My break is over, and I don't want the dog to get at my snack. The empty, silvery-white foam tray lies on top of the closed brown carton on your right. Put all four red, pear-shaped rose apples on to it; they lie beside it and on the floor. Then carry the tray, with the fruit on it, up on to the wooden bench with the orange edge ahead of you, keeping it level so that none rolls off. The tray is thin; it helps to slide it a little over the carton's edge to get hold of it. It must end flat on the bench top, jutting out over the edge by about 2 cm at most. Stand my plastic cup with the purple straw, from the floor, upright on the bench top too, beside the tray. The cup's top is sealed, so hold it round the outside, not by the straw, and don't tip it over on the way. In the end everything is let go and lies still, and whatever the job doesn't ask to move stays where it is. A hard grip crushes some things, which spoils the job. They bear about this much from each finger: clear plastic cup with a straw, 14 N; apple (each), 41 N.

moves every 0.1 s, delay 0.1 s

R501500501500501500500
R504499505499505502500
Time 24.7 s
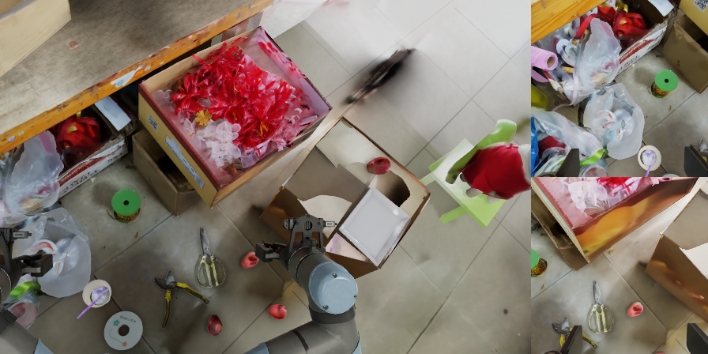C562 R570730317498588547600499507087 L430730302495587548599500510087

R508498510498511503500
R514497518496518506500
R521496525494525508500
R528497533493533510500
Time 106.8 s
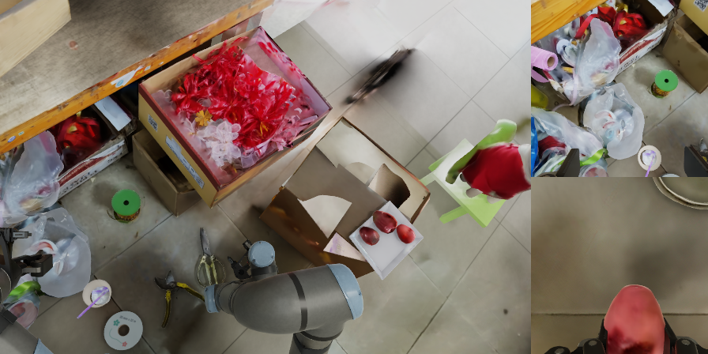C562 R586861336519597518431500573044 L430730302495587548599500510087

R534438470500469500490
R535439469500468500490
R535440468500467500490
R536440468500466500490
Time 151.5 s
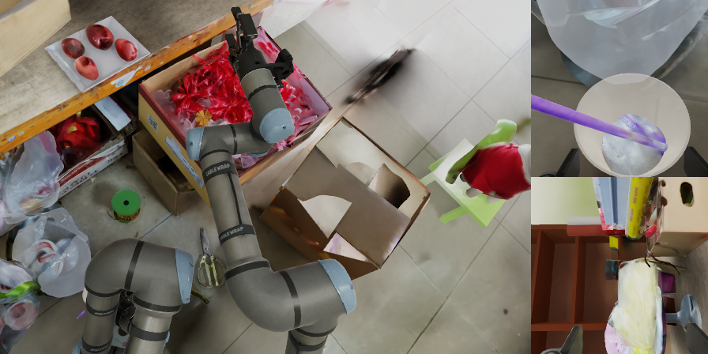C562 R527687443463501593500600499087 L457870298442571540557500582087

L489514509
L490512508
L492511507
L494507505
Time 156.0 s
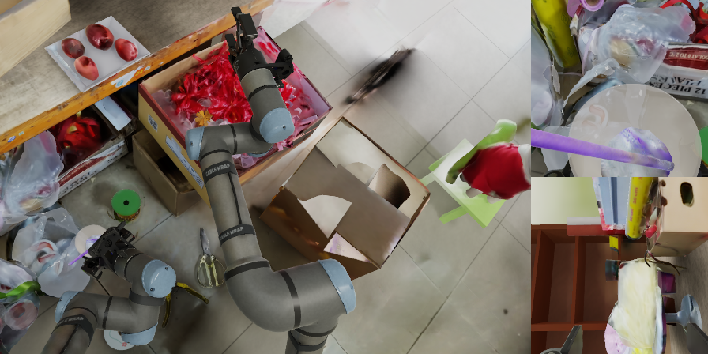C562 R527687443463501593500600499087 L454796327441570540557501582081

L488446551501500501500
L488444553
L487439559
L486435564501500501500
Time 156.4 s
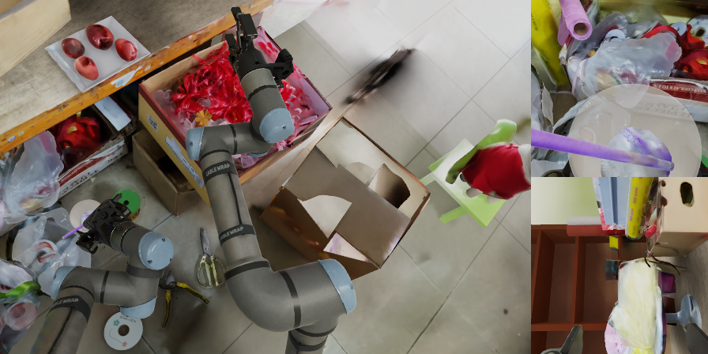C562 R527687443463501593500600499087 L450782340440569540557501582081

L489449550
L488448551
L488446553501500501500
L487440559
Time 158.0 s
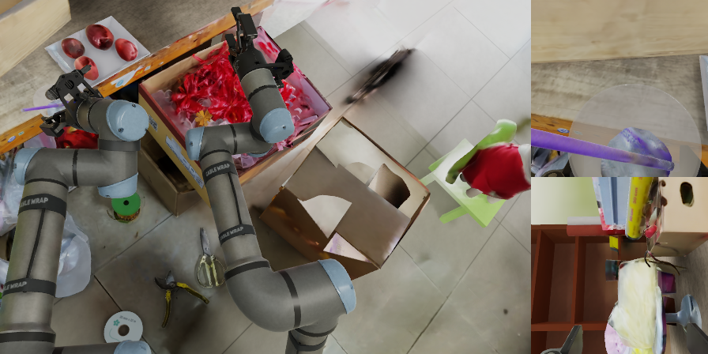C562 R527687443463501593500600499087 L429731393439567542557501582081

L461462544
L462464542
L464466540
L469470534
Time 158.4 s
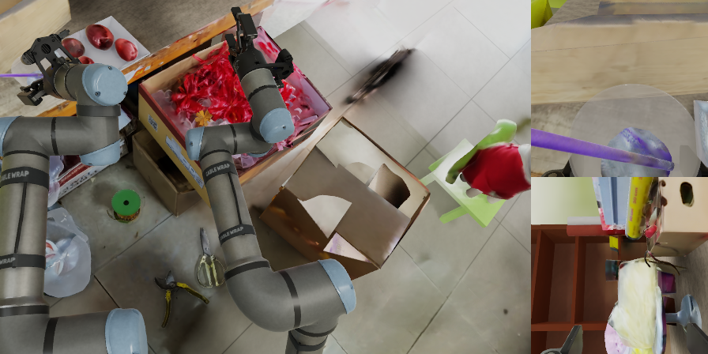C562 R527687443463501593500600499087 L418721404439567542557501582081

L473474529
L482482520
L488489512
L494494507
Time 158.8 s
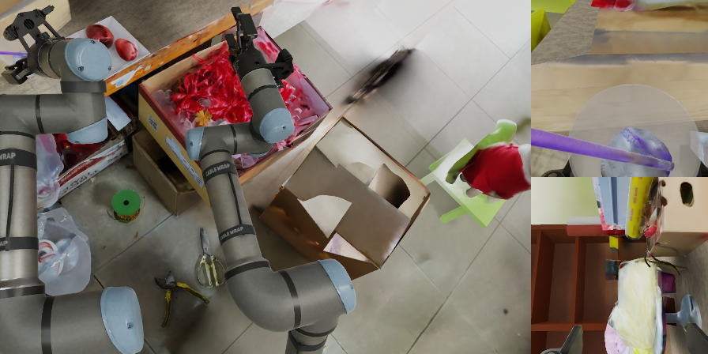C562 R527687443463501593500600499087 L412715411439567542557501582081

L497497503
L498499502
L499499501
hold
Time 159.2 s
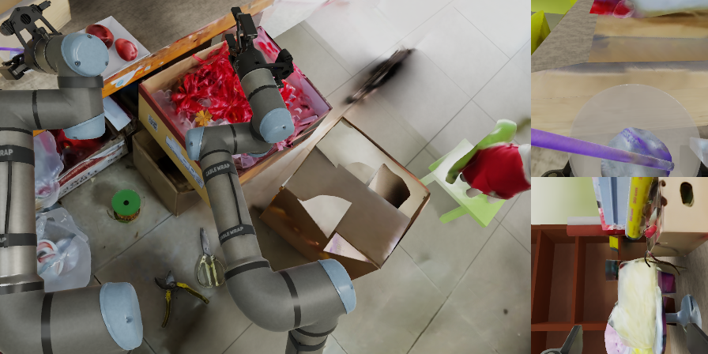C562 R527687443463501593500600499087 L410714412439567542557501582081

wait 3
L500506500
L500512500
L500517500
L500521499
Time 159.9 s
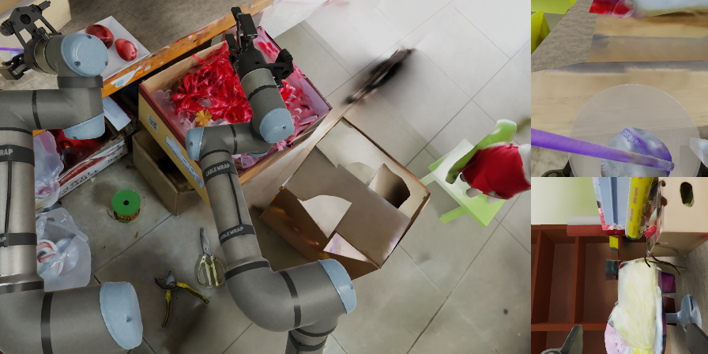C562 R527687443463501593500600499087 L410715412439567542557501582081

L500522499
L500522498
L500522499
L500518499
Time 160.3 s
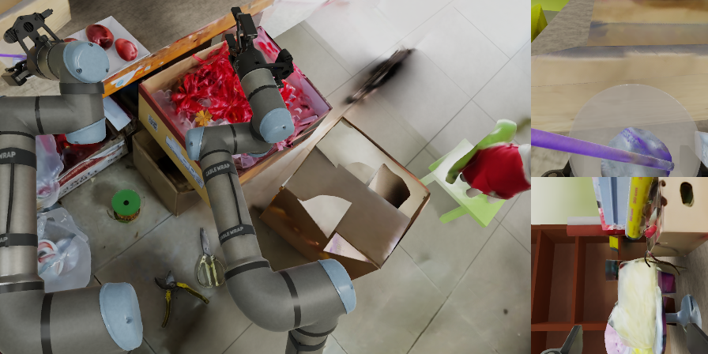C562 R527687443463501593500600499087 L410720412439567541557501582081

L500518499
L500518499
L500519499
L500521499
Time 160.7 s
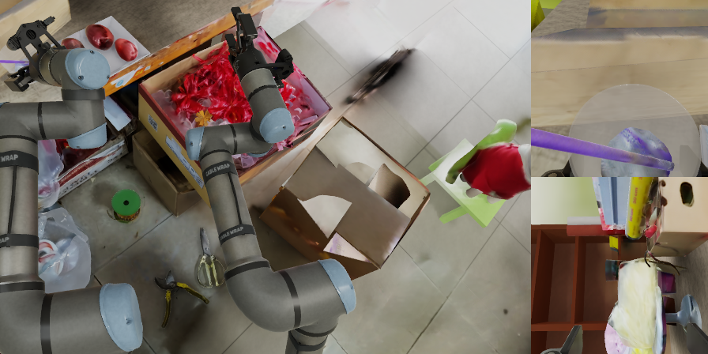C562 R527687443463501593500600499087 L410725413439567541557501582081

L500522499
L500522499
L500517498
L501517498
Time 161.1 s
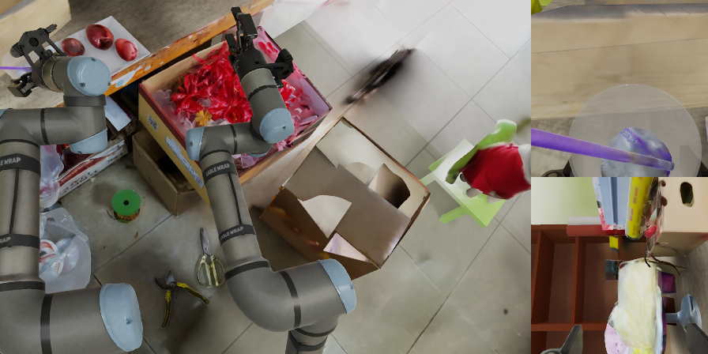C562 R527687443463501593500600499087 L410732413439567541557501582081

L501518499
L501519499
L500518499
L500518499
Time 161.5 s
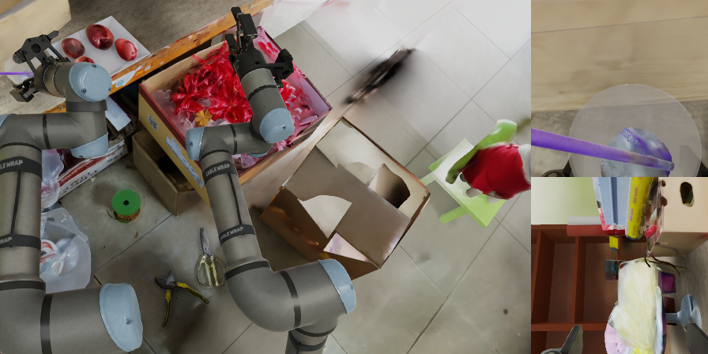C562 R527687443463501593500600499087 L410736412439567541557501582081

L500518499
L500517499
L500517500
L500514500
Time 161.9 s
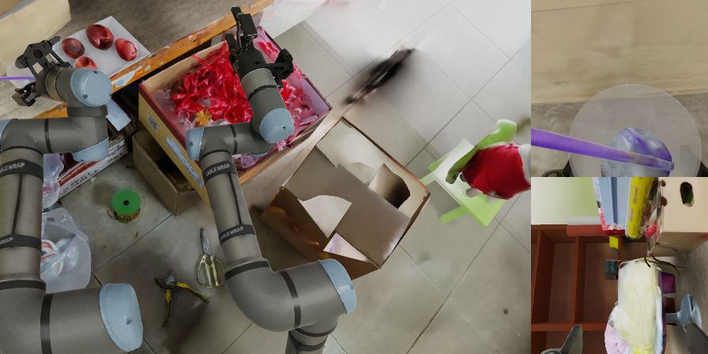C562 R527687443463501593500600499087 L410740412439567542557501582081

L500511500
L500507500
L500505500
L500503500500500501506
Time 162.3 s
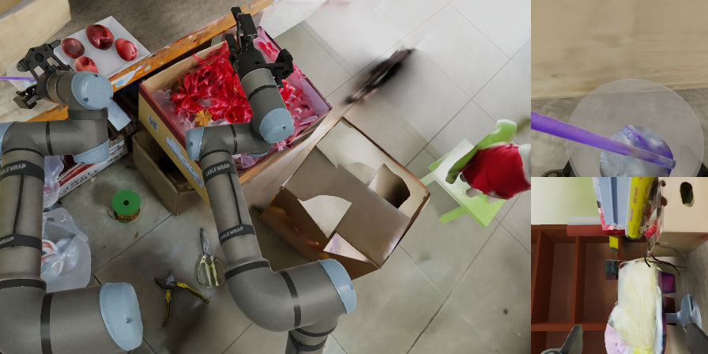C562 R527687443463501593500600499087 L410743412439567542557500582081

L500502499500500501506
L500502499500500501506
L501501499500500500506
hold
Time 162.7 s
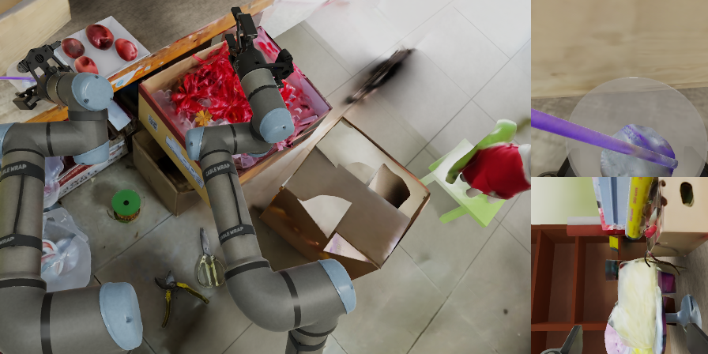C562 R527687443463501593500600499087 L410743412438567542557501582087

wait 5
L500498500
L501496499
L502494498
L507490495
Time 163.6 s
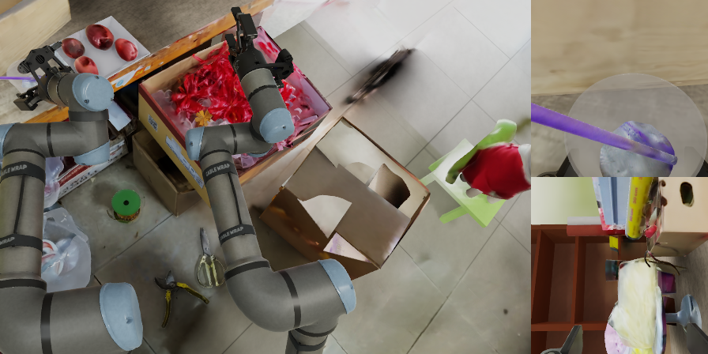C562 R527687443463501593500600499087 L410744412439567542557501582087

L510487493
L515482489
L518479486
L522475483
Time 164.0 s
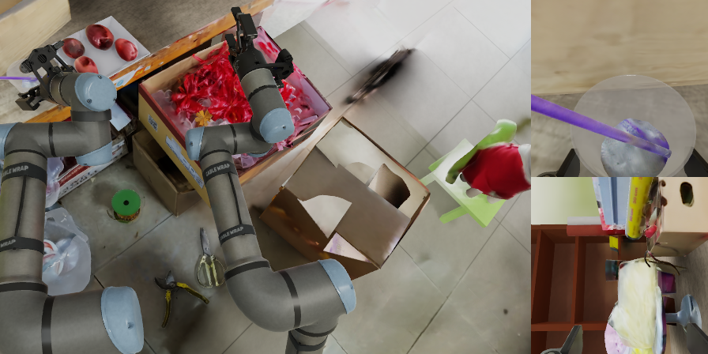C562 R527687443463501593500600499087 L412741411439567542557500582087

L525473481
L531467476
L536461473
L542453468
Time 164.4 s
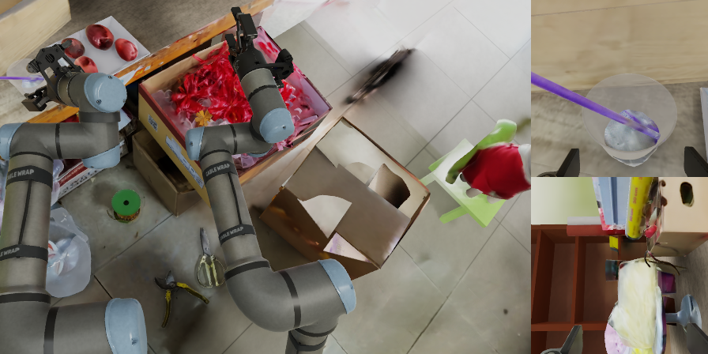C562 R527687443463501593500600499087 L419734406439567542557500582087

L547447464
L548445464
L546447464
L538457471
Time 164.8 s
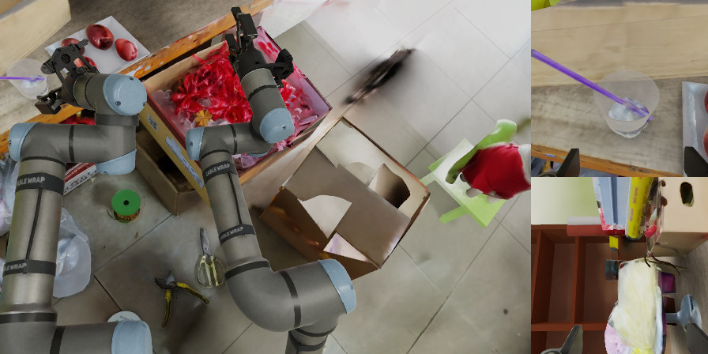C562 R527687443463501593500600499087 L430722399439567542557501582087

L530466477
L519478485
L511486491
L506493495
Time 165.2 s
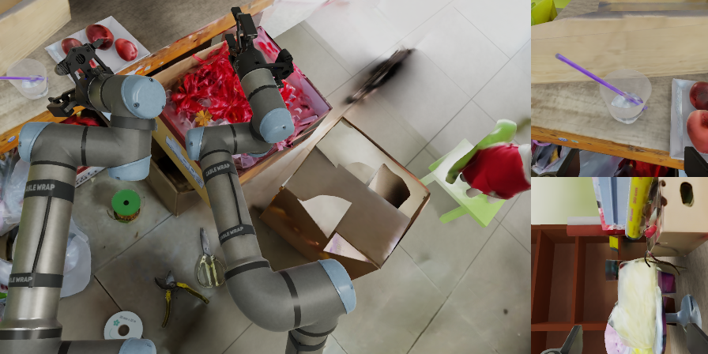C562 R527687443463501593500600499087 L438713393439567542557501582087

L502496498
L501498499
hold
hold
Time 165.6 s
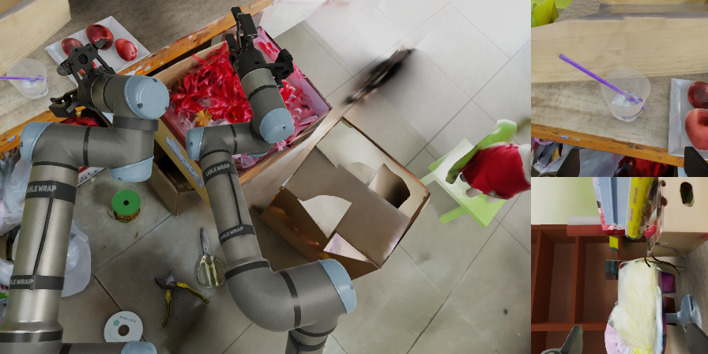C562 R527687443463501593500600499087 L439712392439567542557501582087

hold
hold
hold
hold
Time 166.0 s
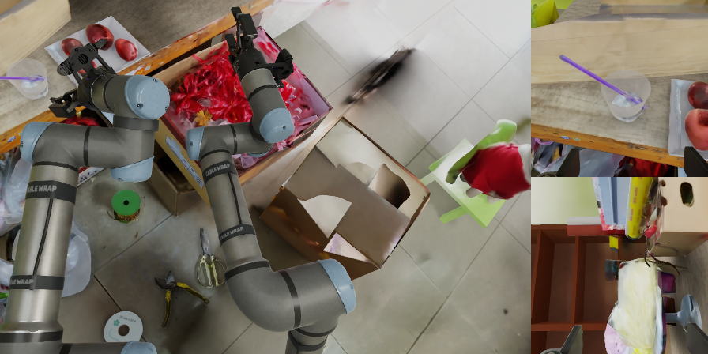C562 R527687443463501593500600499087 L439711392439567542557501582087

hold
hold
hold
hold
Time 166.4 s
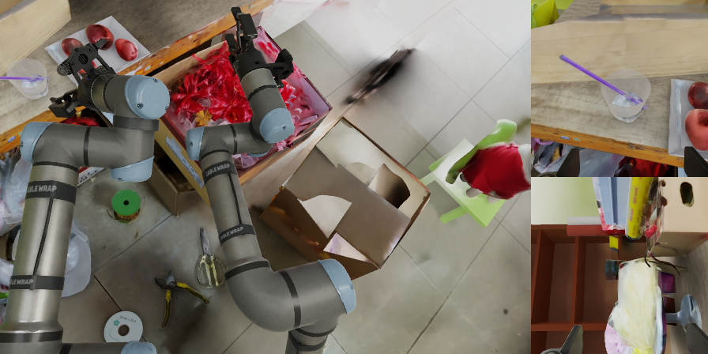C562 R527687443463501593500600499087 L439711392438567542557501582087

hold
hold
hold
hold
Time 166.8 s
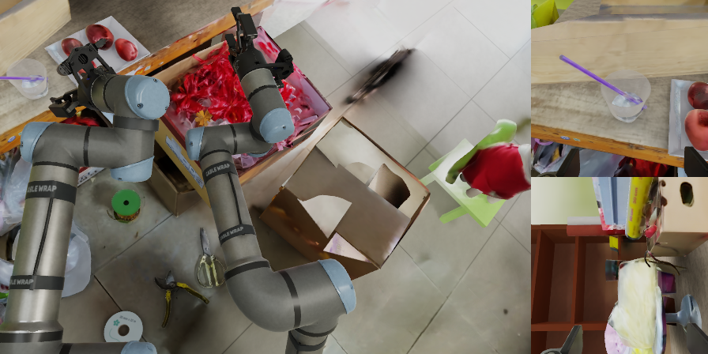C562 R527687443463501593500600499087 L439711392438567542557501582087

done
